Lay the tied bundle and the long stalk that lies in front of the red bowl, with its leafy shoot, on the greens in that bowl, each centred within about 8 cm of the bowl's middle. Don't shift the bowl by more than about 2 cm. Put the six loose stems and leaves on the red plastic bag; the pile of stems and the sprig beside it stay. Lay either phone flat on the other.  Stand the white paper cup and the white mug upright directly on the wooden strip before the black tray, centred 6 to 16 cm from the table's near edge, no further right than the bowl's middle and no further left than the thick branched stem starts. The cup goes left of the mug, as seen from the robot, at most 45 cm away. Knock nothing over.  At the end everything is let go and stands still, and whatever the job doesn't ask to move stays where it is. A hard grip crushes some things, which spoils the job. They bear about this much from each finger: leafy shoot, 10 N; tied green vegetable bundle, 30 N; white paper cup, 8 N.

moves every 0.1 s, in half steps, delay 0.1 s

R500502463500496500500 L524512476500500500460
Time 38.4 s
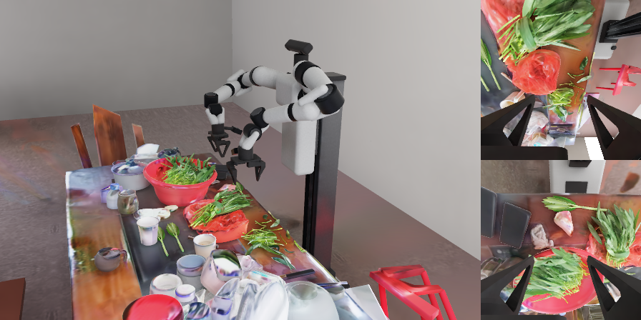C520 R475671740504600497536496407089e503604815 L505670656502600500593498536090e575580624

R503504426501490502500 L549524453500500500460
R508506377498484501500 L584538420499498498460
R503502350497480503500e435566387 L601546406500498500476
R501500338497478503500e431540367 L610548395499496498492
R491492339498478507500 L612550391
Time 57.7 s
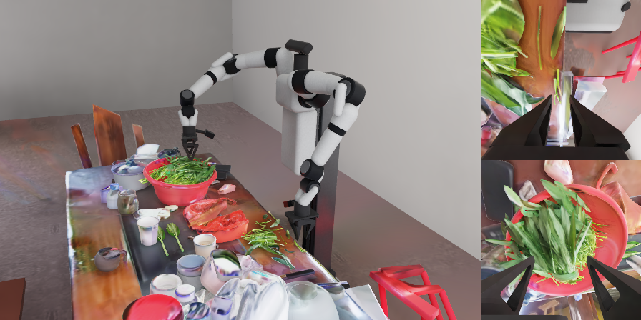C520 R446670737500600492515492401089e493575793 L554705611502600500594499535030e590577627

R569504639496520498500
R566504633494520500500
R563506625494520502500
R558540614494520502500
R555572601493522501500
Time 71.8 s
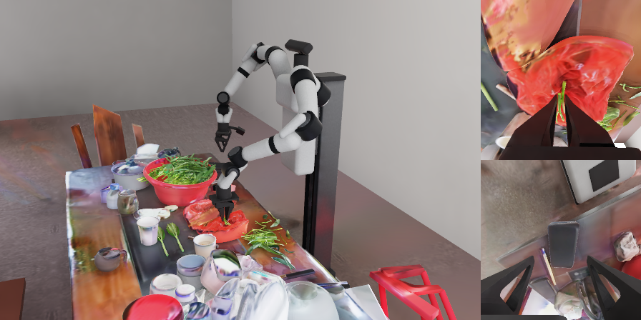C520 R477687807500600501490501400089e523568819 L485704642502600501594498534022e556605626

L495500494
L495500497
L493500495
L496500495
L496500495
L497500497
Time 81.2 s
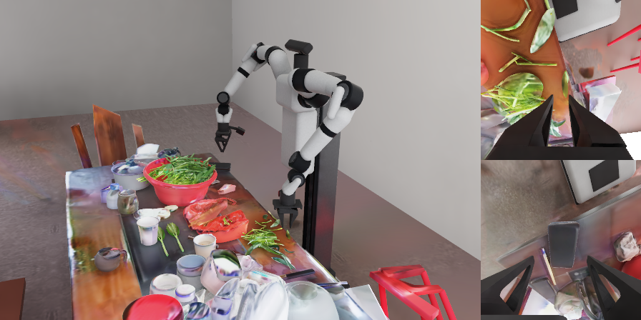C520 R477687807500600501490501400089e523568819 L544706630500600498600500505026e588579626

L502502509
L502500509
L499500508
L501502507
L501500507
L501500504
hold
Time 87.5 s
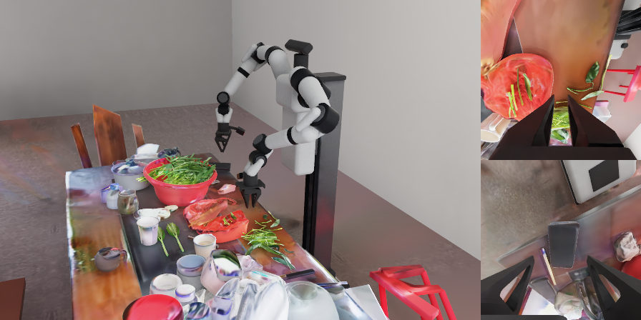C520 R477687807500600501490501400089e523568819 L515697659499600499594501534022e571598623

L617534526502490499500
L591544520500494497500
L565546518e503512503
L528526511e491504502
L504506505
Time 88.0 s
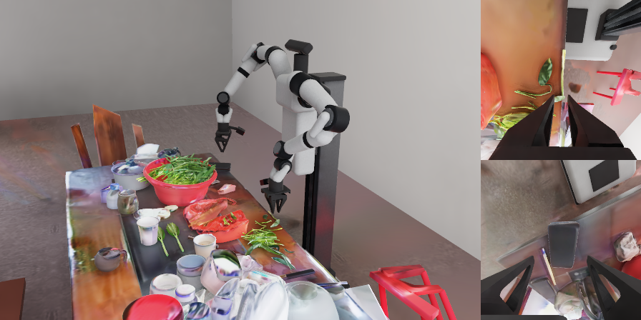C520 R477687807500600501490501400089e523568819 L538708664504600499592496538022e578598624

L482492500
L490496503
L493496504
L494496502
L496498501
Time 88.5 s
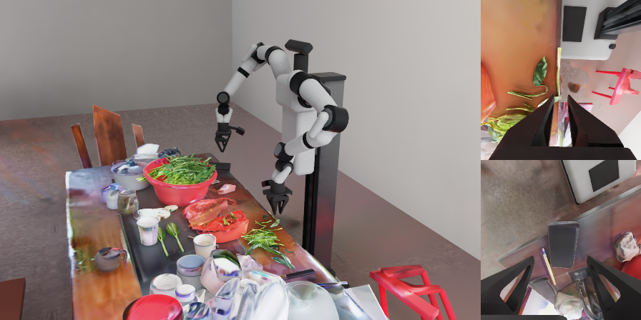C520 R477687807500600501490501400089e523568819 L536707664502600499593499538022e578598624

hold
hold
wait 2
L499518498
L497536497
L499538498
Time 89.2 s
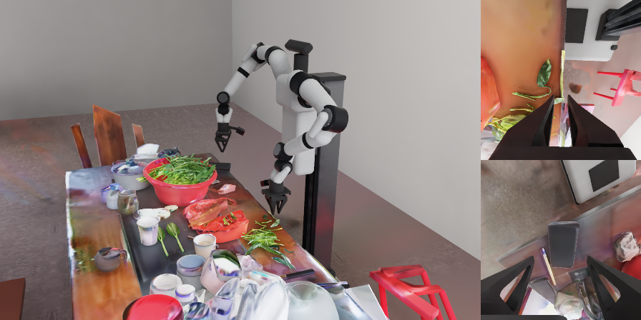C520 R477687807500600501490501400089e523568819 L534710663500600499593501537022e577600624

L508534506
L505522506
L505516503
L505510503502500499478
L503506503502500499478
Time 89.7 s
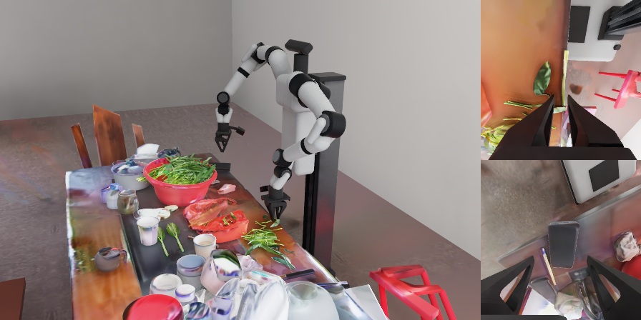C520 R477687807500600501490501400089e523568819 L534713663500600500593500537009e576603624

L504504502500500500492
L506504500
L507504502
L507504502
L506474500
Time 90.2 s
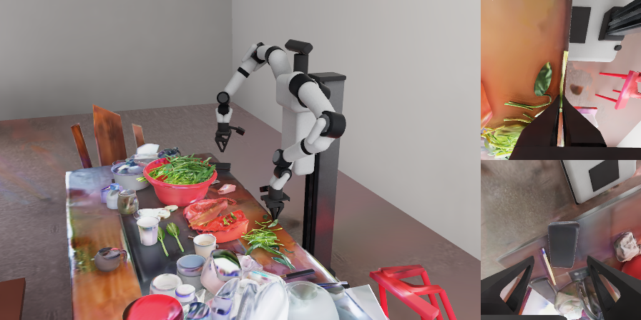C520 R477687807500600501490501400089e523568819 L534713663500600500593501537004e576601624

L506442500
L502426499
L497428487e507430502
L501458489e500452503
L492480491
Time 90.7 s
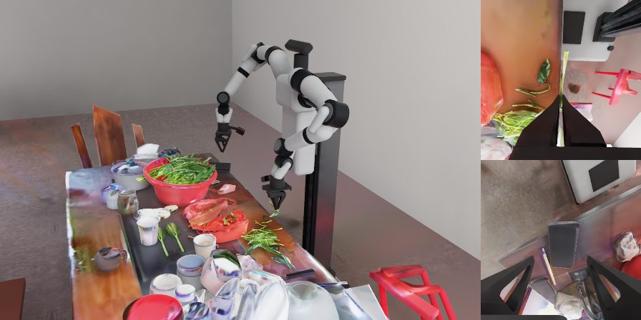C520 R477687807500600501490501400089e523568819 L536701664502600500593498538004e578593624

L490494495
L496498498
hold
L499498498
hold
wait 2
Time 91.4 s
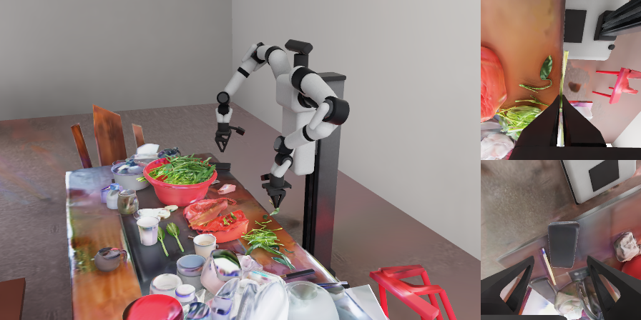C520 R477687807500600501490501400089e523568819 L535700663501600500593499538004e577591624

L471492491
L442486479
L402482466500504500497
L390486458
L380494458501504502497
L384502463
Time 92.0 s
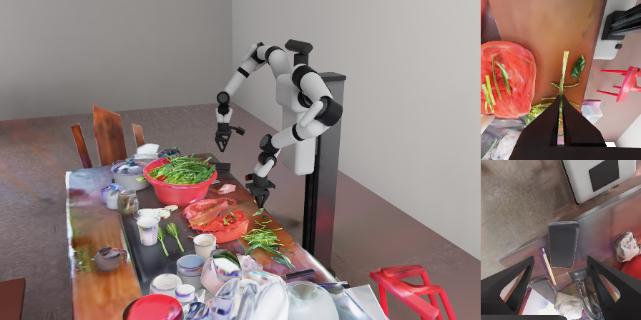C520 R477687807500600501490501400089e523568819 L512697654500600500593500536004e570593624

L417522474502504499497
L439534484
L472528495500502500514
L494518502502500499511
L504508505502500499508
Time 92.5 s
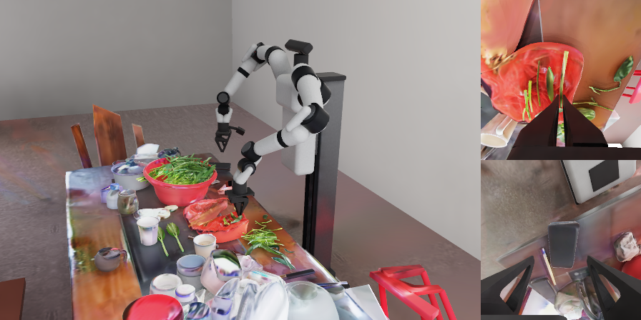C520 R477687807500600501490501400089e523568819 L499702650500600499594500535014e561598625

L503504500
hold
hold
L515482511500514500522
L528460521500526500522
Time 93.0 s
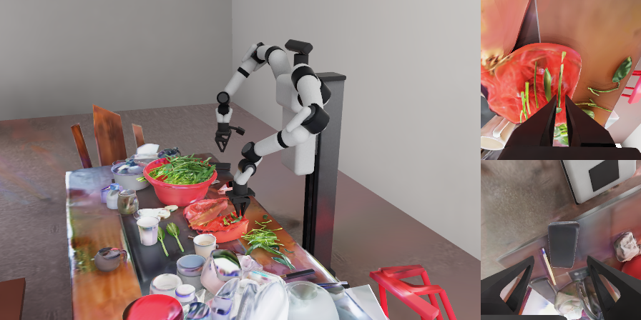C520 R477687807500600501490501400089e523568819 L499702651499600500595501532024e563597625

L562468542500540497513
L579484546497546500500
L592514558499542498500
L585532556500534500500
L556540541500518503500
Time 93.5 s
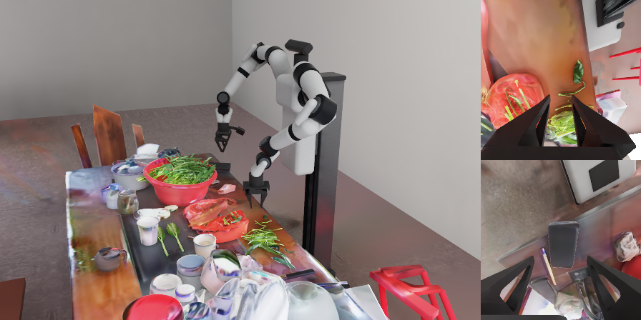C520 R477687807500600501490501400089e523568819 L520702665500600499600500495036e568592625

L540542531
L520526517
L510510505
L500502494
L499502493
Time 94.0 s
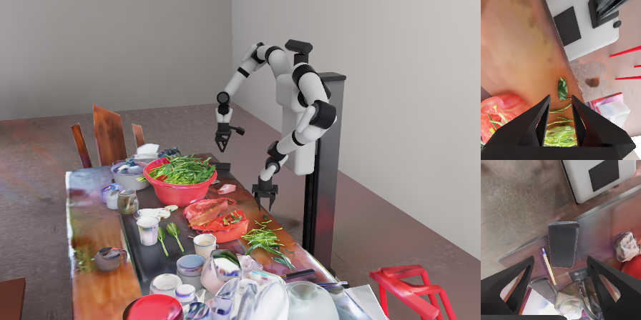C520 R477687807500600501490501400089e523568819 L524706669500600501600500493036e568595625

L499502493
L499502493
hold
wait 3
L503518500
L506536500499496498500
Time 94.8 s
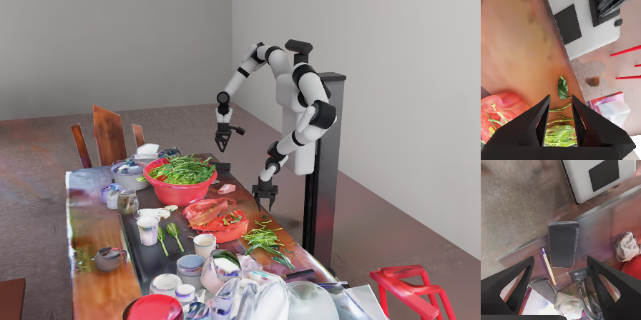C520 R477687807500600501490501400089e523568819 L524707668499600500600501494036e567596625

L505538503
L502528509
L495516504
L498512501
L500506503503500500464
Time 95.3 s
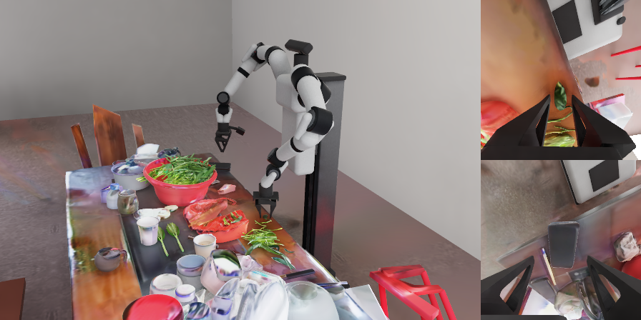C520 R477687807500600501490501400089e523568819 L525714668501600499600499495036e565600626

L498502504503500500464
L500500503502500499479
L500500503502500499483
L500500503502500499483
L498500501501500502483
L500470503
L501440502
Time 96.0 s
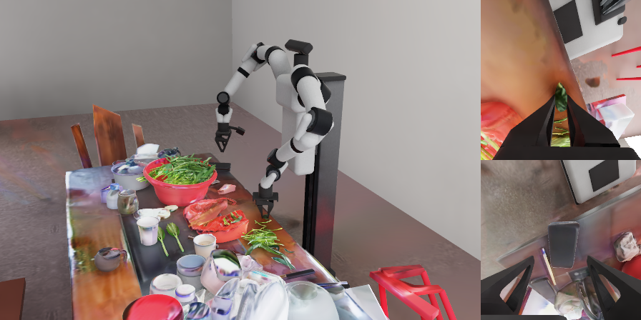C520 R477687807500600501490501400089e523568819 L525713668500600500600500495019e566599625

L499424498
L498428491
L505458493
L503484495
L506498498
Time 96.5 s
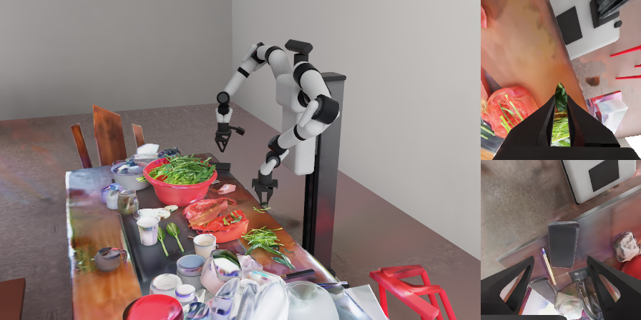C520 R477687807500600501490501400089e523568819 L523700669498600500600502494019e570590625

L507500499
L507500499
L507500499
L506500498
hold
hold
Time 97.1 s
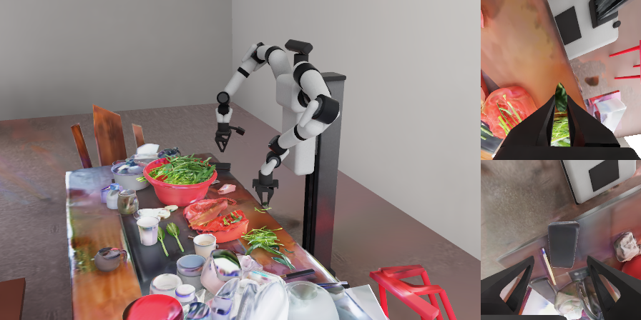C520 R477687807500600501490501400089e523568819 L524700669499600500600501495019e569591625

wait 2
L465492480500482500490
L431484462500464500490
L385482443498450504490
L380492440502442499490
L375502444503438497490
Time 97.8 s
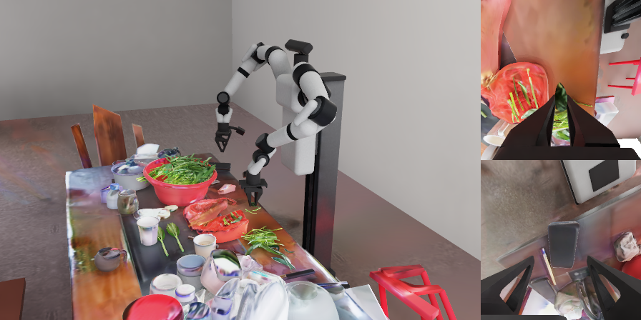C520 R477687807500600501490501400089e523568819 L505696656500600499596501530019e564595625

L375504447503438500490
L378512450503438500490
L379516454503438500490
L408538473503462500490
L439558494506486500490
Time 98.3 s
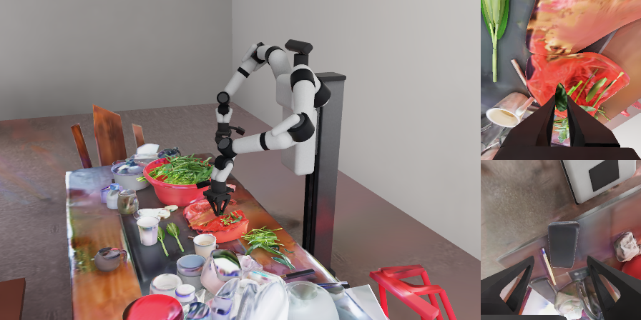C520 R477687807500600501490501400089e523568819 L475698638499600497567503574019e549608629

L475550508504498499514
L491526508503500500513
L491504508501502502511
L490500503
L490500503
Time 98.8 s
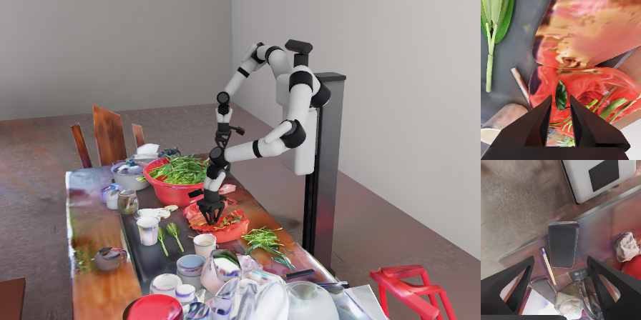C520 R477687807500600501490501400089e523568819 L473705640502600500566499575030e544613633

L493500501
L493500504
L493500504
L493498504
L496498501
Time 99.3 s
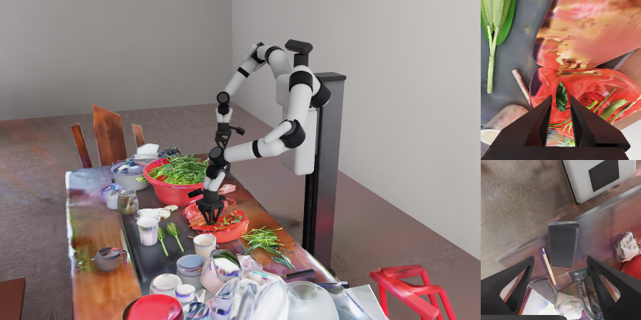C520 R477687807500600501490501400089e523568819 L472705640501600500567500575030e544612632

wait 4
L504484499498522501500
L510468499500542500500
L529458494499560498490
L535454483497570503490
L555470487497574500495
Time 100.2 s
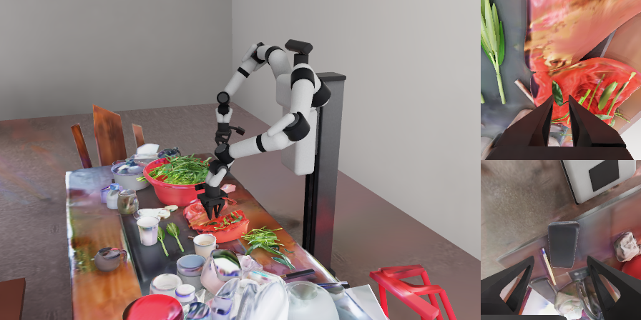C520 R477687807500600501490501400089e523568819 L475699642499600501591500541019e549604629

L566486485496574498500
L573496490497574497500
L574498491499574498500
L574500491499574498500
L572500491498574501500
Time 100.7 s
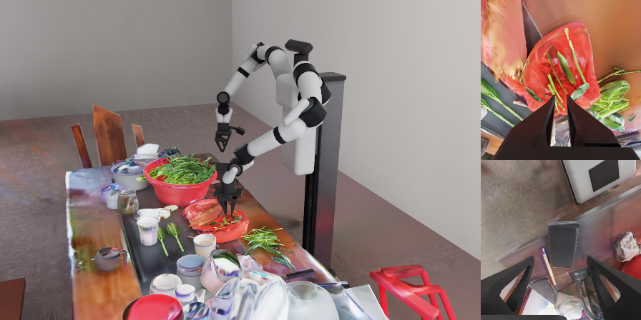C520 R477687807500600501490501400089e523568819 L493698642501600500596499472019e560591625

L570498495498574501500
L571498497500574500500
L570498498500574500500
L568500497500574500500
L565502499500574500500
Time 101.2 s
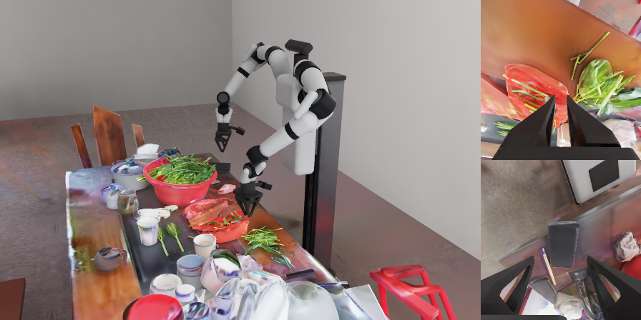C520 R477687807500600501490501400089e523568819 L510698642500600500555499416019e567585625

L562504502500574500500
L564512503500568500500
L566518504500562500500
L566534504502534499500
L565546505502508499500
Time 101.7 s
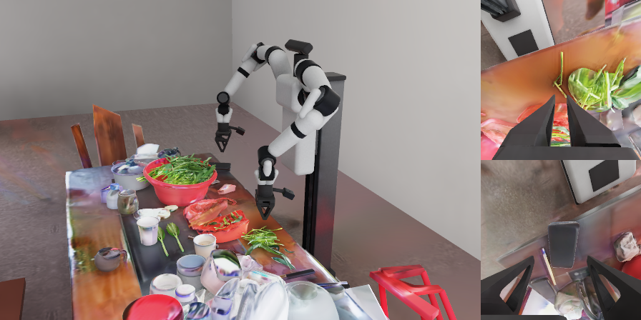C520 R477687807500600501490501400089e523568819 L525702642500600498501498400019e570583625

L539532503
L526514506
L503502500
hold
hold
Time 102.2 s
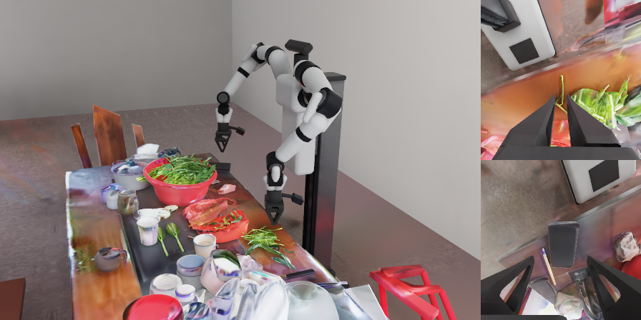C520 R477687807500600501490501400089e523568819 L531707643501600499502499400019e571586625

L496518498
L493536492501496502500
L495538494
L504532507
L501520507
L498514501
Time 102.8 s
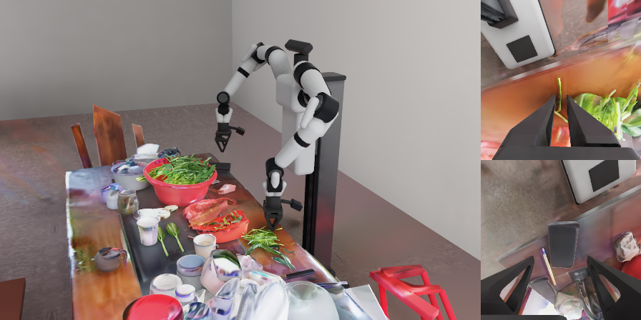C520 R477687807500600501490501400089e523568819 L530713642500600499503499400019e569589625

L498508501500500500481
L498504501500500500481
L501504502500500500494
L501504502
hold
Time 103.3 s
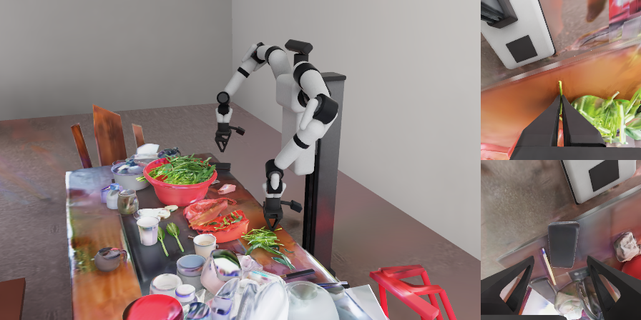C520 R477687807500600501490501400089e523568819 L530714642500600499503499400003e569588625

hold
L501472502
L501442502
L499422498
L499424490
L506456492
L506484495
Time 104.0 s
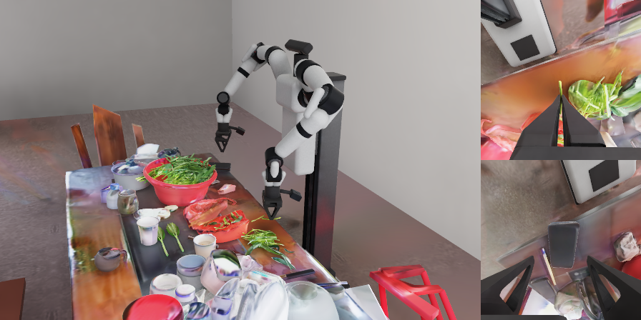C520 R477687807500600501490501400089e523568819 L529700642499600500503500400003e573582625

L507496499
L508498501
L510498499
L510498499
L506498498
hold
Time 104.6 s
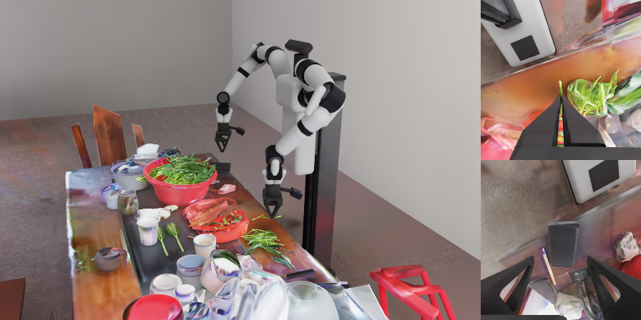C520 R477687807500600501490501400089e523568819 L530700642500600500503500400003e573581626

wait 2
L468492512500494500498
L434486525500490500498
L388484541500488503498
L367486548500484503498
L364494553501484502498
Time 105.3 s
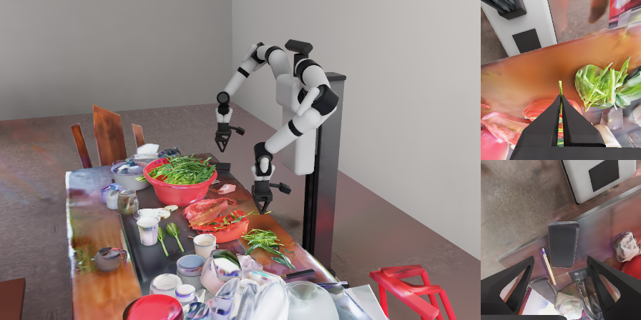C520 R477687807500600501490501400089e523568819 L513697648501600499515499401003e564584626

L367500557501484502498
L367502557501484502498
L370504564503484500498
L379518559503484500498
L389530558503486500498
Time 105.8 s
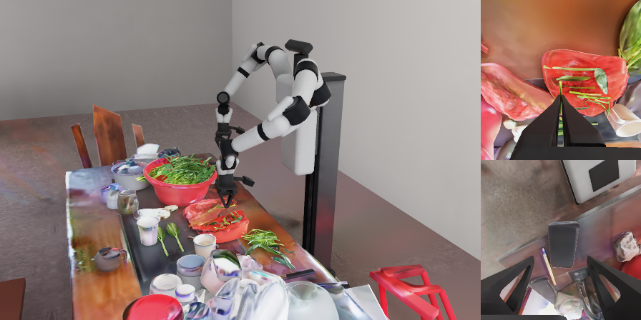C520 R477687807500600501490501400089e523568819 L479697658500600498531498405003e544595632

L430554544503492500498
L461566534
L487550516502500499514
L499528508502500499513
L494506505501500502510
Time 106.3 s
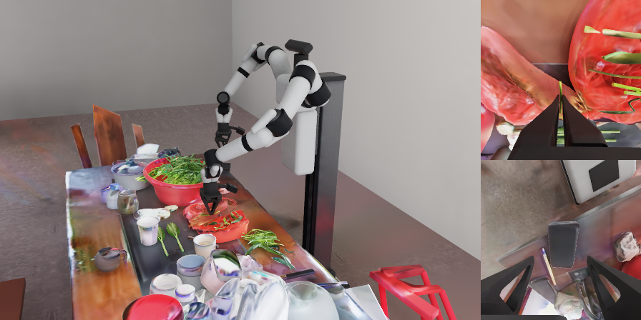C520 R477687807500600501490501400089e523568819 L471709664502600498534498406014e533606639

L491500505
L493500504
L493500504
L493500504
L493498504
L494498502
hold
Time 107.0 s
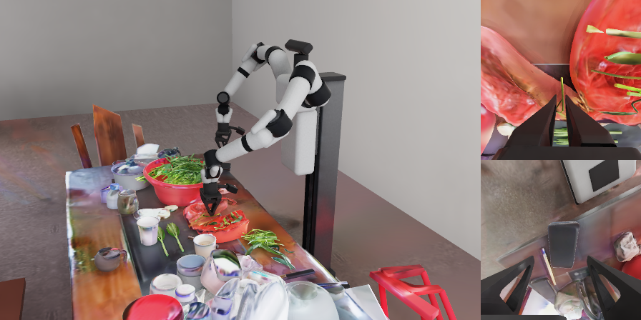C520 R477687807500600501490501400089e523568819 L470708664501600499534499406015e533605639

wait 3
L500466500501490502500
L500430500503478503500
L499392474503466503540
L501382446501456504540
L507424394501452504540
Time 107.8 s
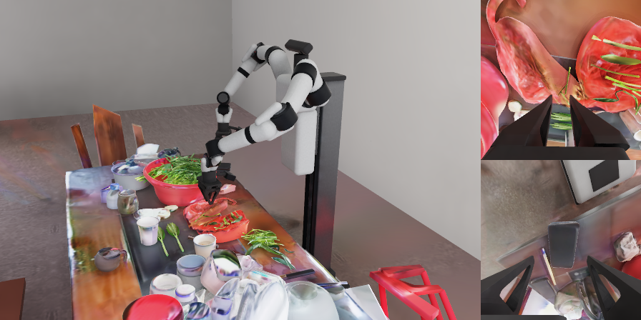C520 R477687807500600501490501400089e523568819 L468690663497600504555505416049e539597634

L511472362501456504540
L515502345501454502530
L516504352504456502513
L511498362507458502500
L512498363507458502500
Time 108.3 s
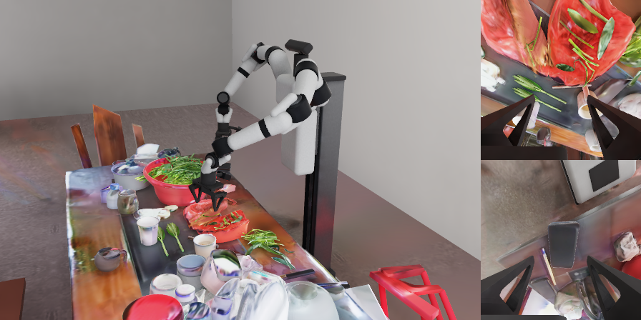C520 R477687807500600501490501400089e523568819 L468684628491600503581509442090e547591629

L513504362505458503500
L514508366507458502500
L511532409506472500500
L508556454504486499500
L500558503
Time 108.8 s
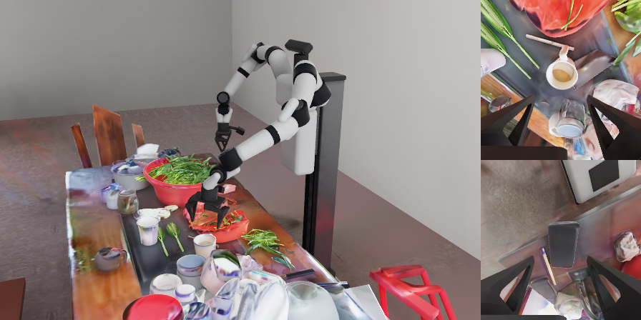C520 R477687807500600501490501400089e523568819 L470687596487599501595513470090e546596628

L500544518506502498500
L501522510
L501516502
L503510500
L504510507
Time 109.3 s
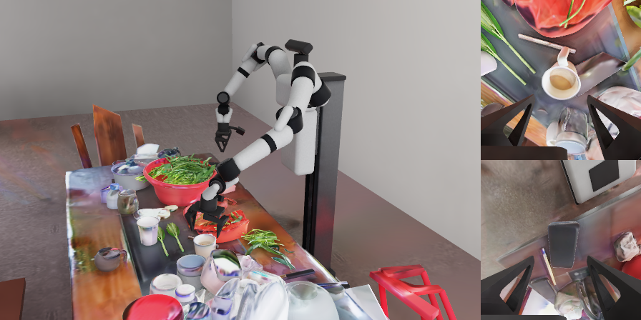C520 R477687807500600501490501400089e523568819 L470693598487599503595513470090e542601630

L504506507
L502504506
L502504506
L502504506
L501502504
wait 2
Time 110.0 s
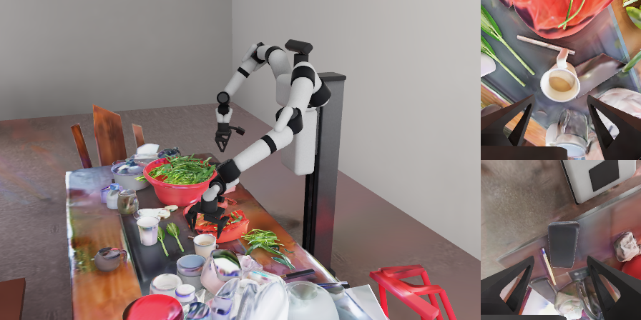C520 R477687807500600501490501400089e523568819 L470694598488599503595513470090e542602631

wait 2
L499510508
L499520517
L498528513
L497528505
L491522502
